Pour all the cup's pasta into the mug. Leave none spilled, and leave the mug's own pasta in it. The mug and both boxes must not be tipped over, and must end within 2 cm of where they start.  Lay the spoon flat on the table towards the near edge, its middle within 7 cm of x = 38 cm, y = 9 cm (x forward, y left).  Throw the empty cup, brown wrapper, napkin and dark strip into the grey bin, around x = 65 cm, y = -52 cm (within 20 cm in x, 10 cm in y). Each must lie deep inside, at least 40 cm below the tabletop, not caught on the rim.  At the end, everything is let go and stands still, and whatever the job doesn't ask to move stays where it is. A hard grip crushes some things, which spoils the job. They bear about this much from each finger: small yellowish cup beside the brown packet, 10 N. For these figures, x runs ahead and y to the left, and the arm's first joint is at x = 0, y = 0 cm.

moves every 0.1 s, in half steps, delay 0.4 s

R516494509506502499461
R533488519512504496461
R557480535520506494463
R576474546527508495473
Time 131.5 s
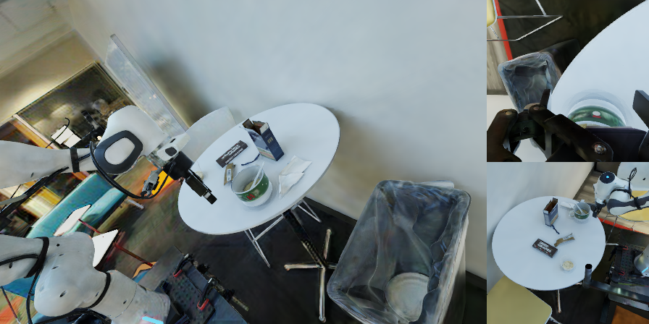C530 R419598379520596483452525584088e311490331

R583472549527508495482
R585472550528508497491
R579476547525506496500
R570480542521504498500
R560484536517502498500
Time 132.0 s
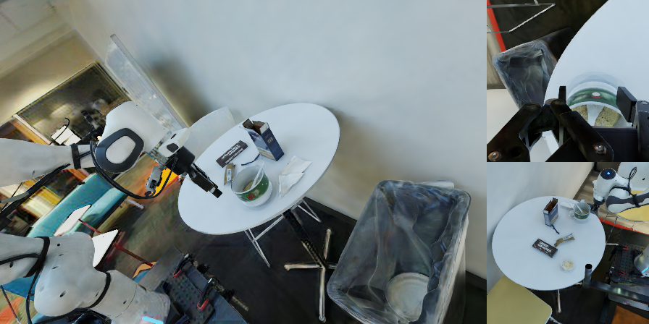C530 R425595383523597491456519588053e313490332

R549486533514502497500
R536490526511500499500
R532490522509500500500
R528490519509498500500
R529490516508498498500
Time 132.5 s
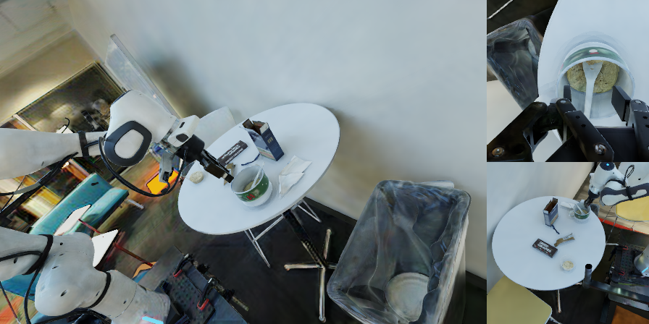C530 R437591389526597503461508592049e320489334

R529490516508498498500
R527492517508498498500
R527492517508498498500
R524492515506498499500
R519494510
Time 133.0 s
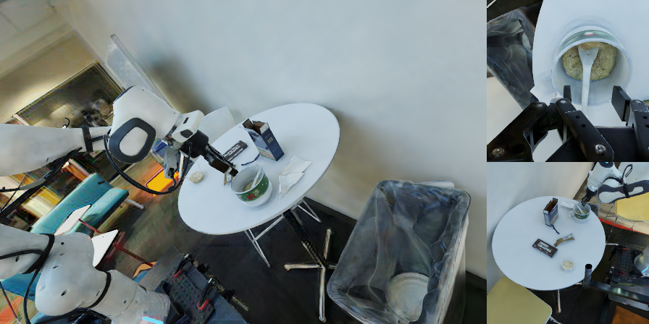C530 R441590392527596507463504593049e323489336

R515496508
R513496507
R511496508
R510498506
R507498505
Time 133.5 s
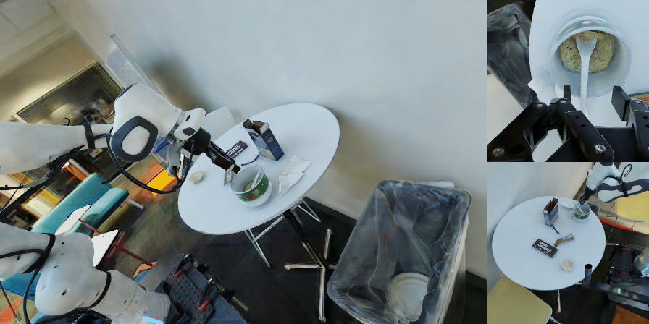C530 R443589394527596509463502593049e325489336

R504500503
hold
hold
hold
hold
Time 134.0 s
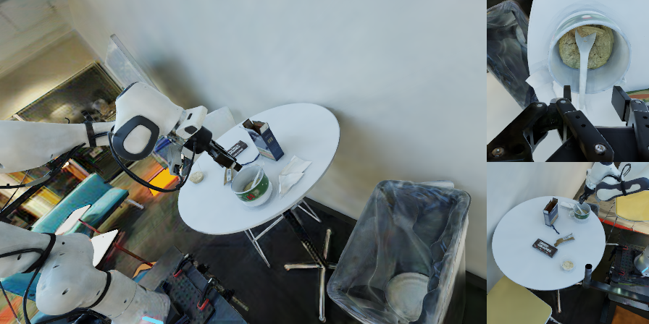C530 R444589395527596511462501593049e326489337

R503520501502502499478
R506540503502502499478
R513568507500502500480
R515590508500500500490
R518598509
R517596507
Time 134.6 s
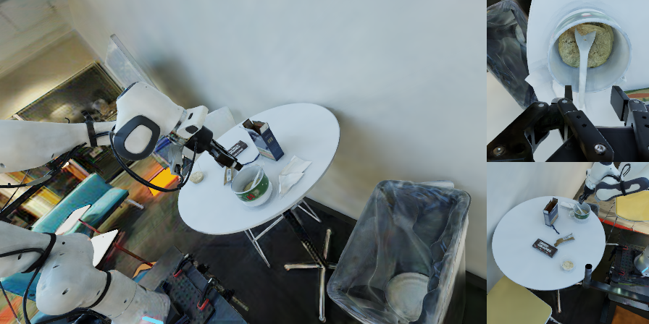C530 R445589395528595511462500593041e327490338

R517588507
R514568504
R509550504
R504528503
R501512502
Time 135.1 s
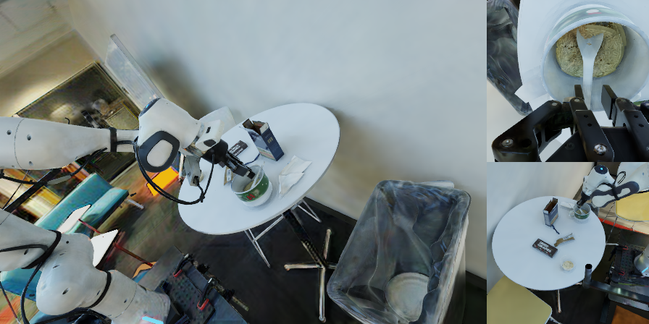C530 R449604397528595511462500593026e336491343

R501502502500500500475
R498498501500500500475
R498498501500500500478
R498498501501500502487
R498500501501500502489
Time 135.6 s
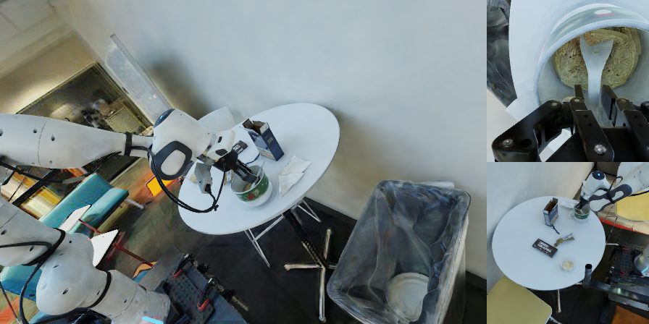C530 R451612397528595511462500593026e342492347

R497500499500500500489
R497500499498500501489
hold
hold
hold
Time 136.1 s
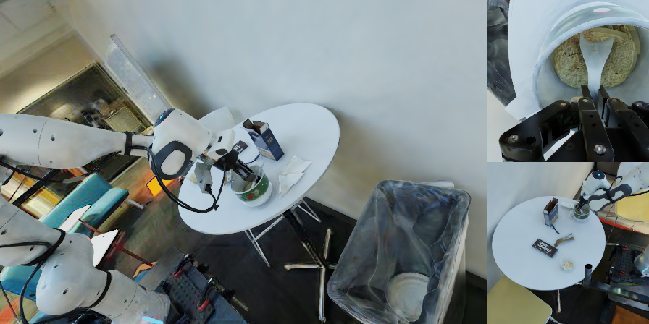C530 R451612397528595512462500593012e342492347

hold
R497478499
R495456503
R490424507
R487402509
R482388509
R481384508
R481392508
R482400509
R484434508
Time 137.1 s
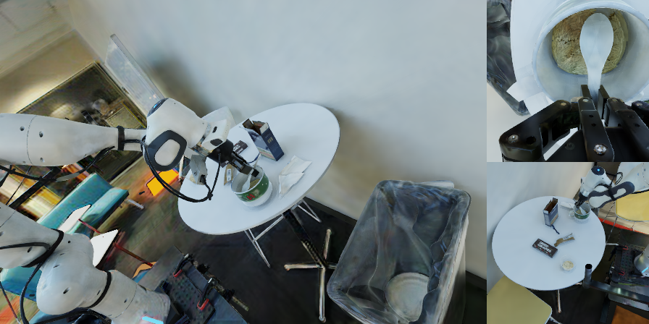C530 R451603399528595511462500592012e338491345

R487464505
R489488501
R493498499
R493500499
R493500499
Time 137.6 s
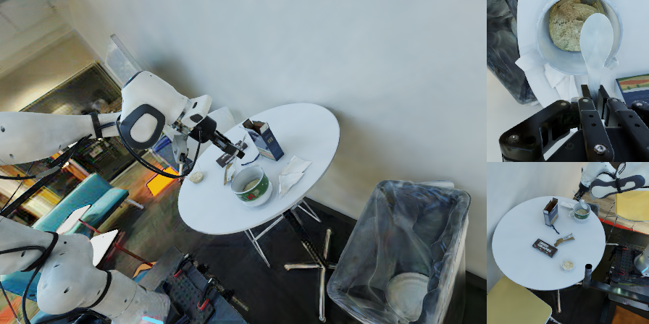C530 R449585401528595512461499592012e330490340

R496498500
hold
R501496497
R502498495
R502498495
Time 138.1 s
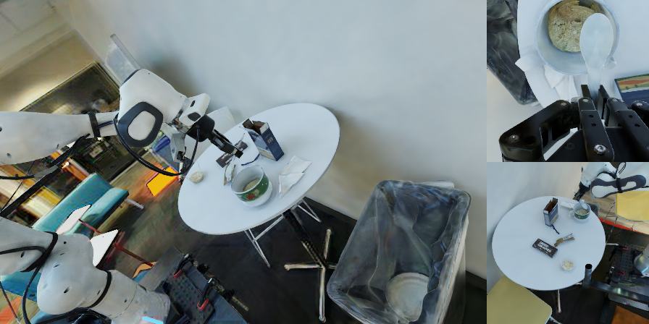C530 R448584401527595511462500592012e330490340

hold
hold
hold
hold
hold
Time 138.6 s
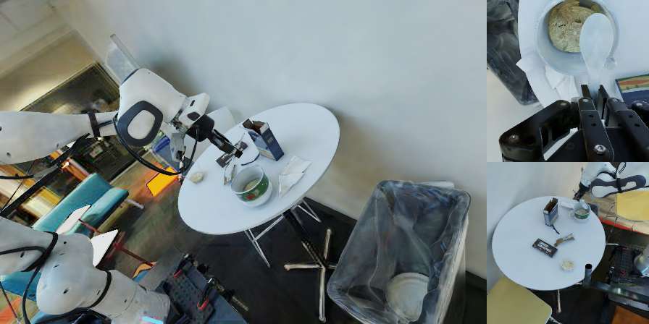C530 R448584401527596511463500593012e330490340

R480508506500504504490
R461516512498506510490
R435526518498510517490
R419532522500514521490
R409536525498516522490
R404538528501516522490
R400538530501516524490
R399538531502516526490
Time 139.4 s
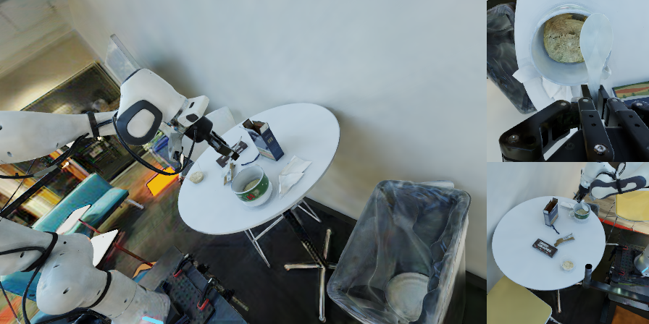C530 R445585402524597509465500594012e329490340

R424528524503512519490
R424528524503514519490
R418530525502516521490
R405534530501516524490
R425526526503512519490
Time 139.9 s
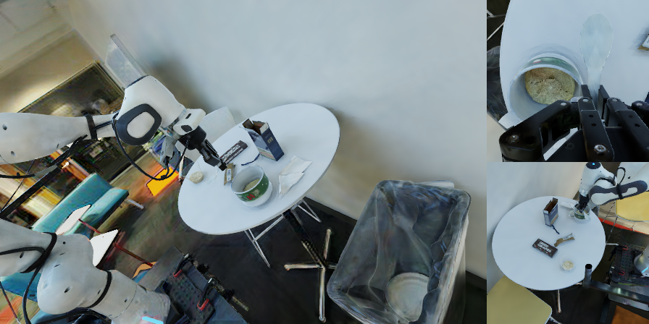C530 R428592406509600503474499597012e327489340

R424528527503514519490
R419530527504516520490
R407536529503518523490
R427528525503514519490
R425528526501514520490
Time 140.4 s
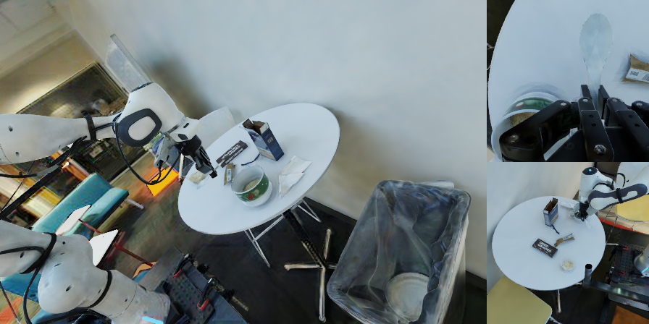C530 R415597410498600501481499598012e326489341

R419530527502514521490
R409536532501516524490
R428530527501514520490
R428532527501514520490
R423534529501516522490
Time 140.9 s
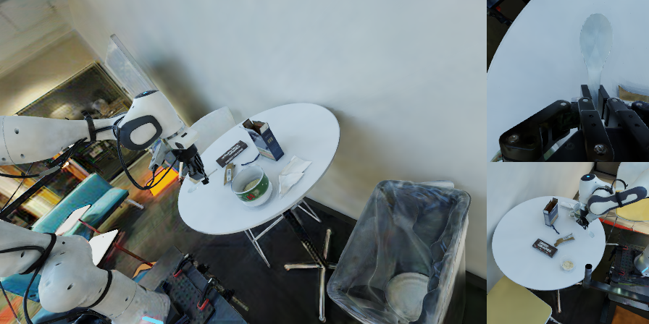C530 R402602413487599500489499599012e326489341

R411540533500518525490
R431534528501516520490
R435544527500514518490
R434552526501516520490
R433560527501516520490
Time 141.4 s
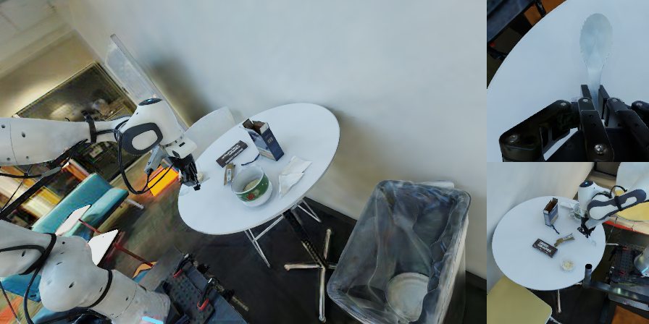C530 R388606417475597500496499600012e326490342

R451572523501512515490
R475580520502510508490
R491572518504508503490
R499560516504508500490
R501540515506506499490
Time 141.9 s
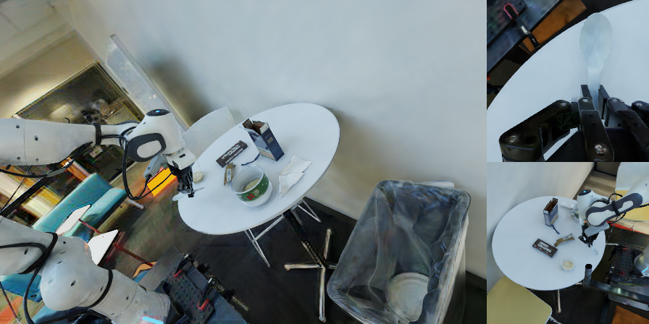C530 R375613420463593500503501600012e328490345

R501524515506504499490
R501514515506504499523
R501512515508504498523
R501512515508504498523
R501512515508504498514
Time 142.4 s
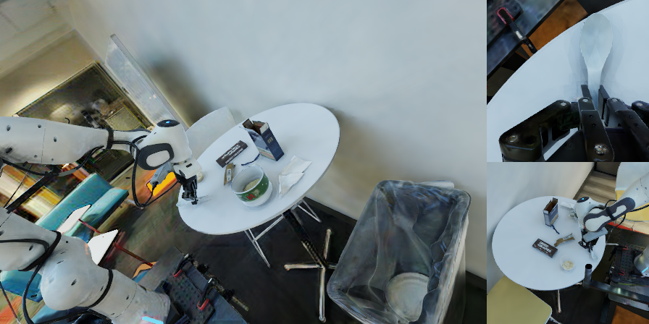C530 R373623420460592499505503600012e332491350

R498512510506502499505
R500510504
R501506502
hold
hold
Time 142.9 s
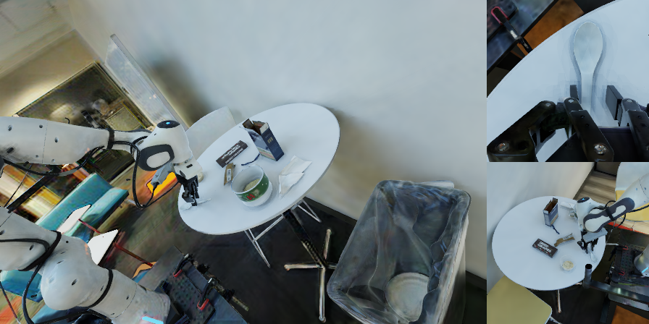C530 R373623422461592501506501600036e333491350

hold
hold
hold
R500480500
R500460500
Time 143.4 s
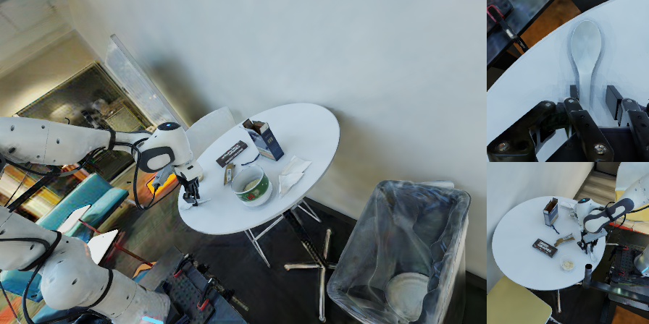C530 R373624422461592503506500600036e333491351

R512430505499496489506
R523404508498492479506
R535396511497486468500
R540400511495484460500
R540414511494484458500
R541426510493484456500
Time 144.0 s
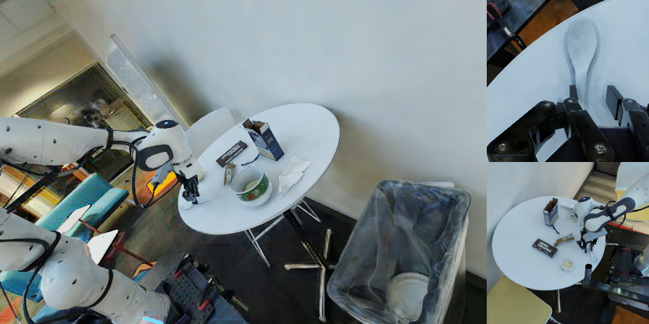C530 R375621424464593504505498600039e331491349

R531452504494490467500
R521472500496496480500
R512486496496500488500
R510494493495502491500
R510496493494502494500
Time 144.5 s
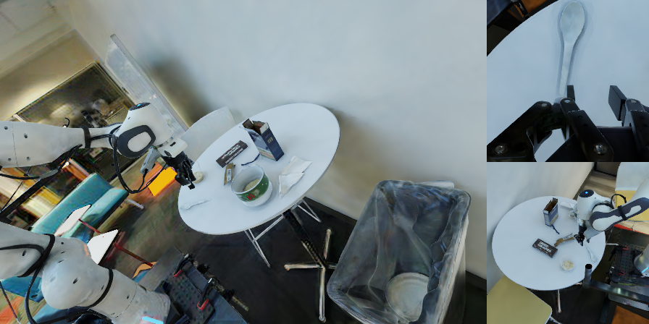C530 R382606427485599502494497600042e323489342

R508496494494502494500
R506496494495502496500
R504496495
R503496496
R504496498
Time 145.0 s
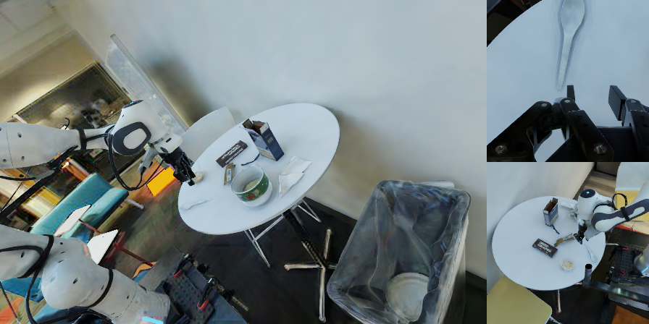C530 R383604428490600501492498600042e321489340

hold
hold
hold
hold
hold
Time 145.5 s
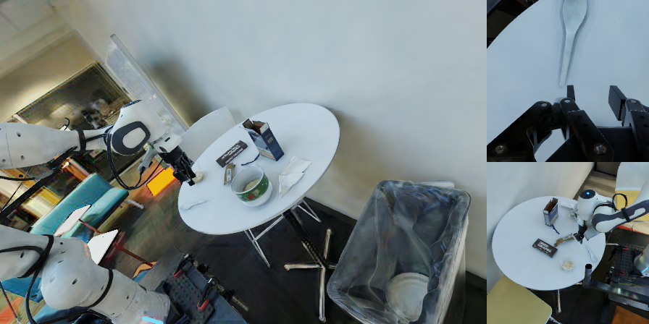C530 R384603427492600500493499600042e321489341

R508498507e508500507
R537498528500498500500e533502528
R581502555502496499500e567506558
R627514582501496497500e605516592
R670532598501496497500e636530620
R693556604500494496500e653548639
R697574599497492495500e651562640
R675580584496492493500e633568627
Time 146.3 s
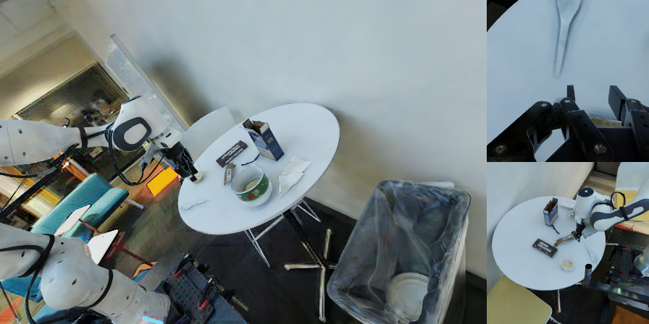C530 R389601431495600501493498600042e324490344

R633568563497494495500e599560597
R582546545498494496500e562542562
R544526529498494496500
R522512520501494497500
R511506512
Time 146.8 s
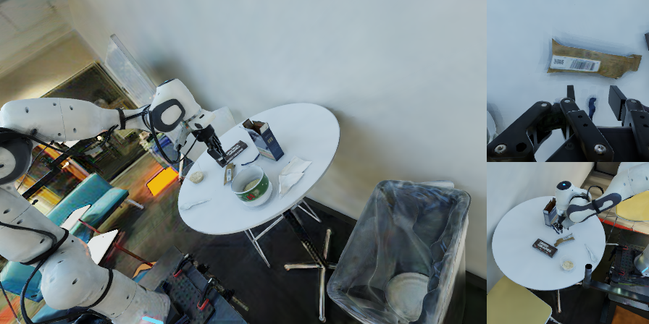C530 R417606443498600501492499600042e343495360

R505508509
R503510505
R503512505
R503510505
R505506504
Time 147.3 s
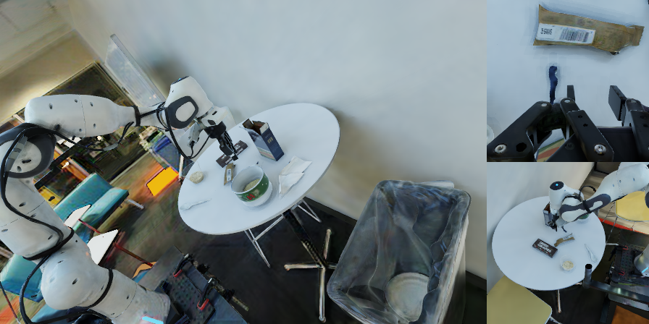C530 R427611448500600500491500600042e351500367

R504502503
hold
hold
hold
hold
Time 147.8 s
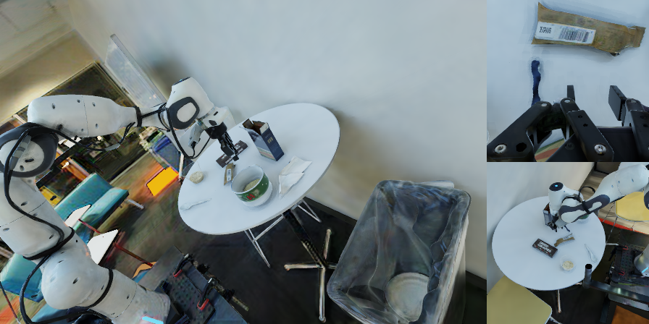C530 R427612449500600500489500599042e351500368

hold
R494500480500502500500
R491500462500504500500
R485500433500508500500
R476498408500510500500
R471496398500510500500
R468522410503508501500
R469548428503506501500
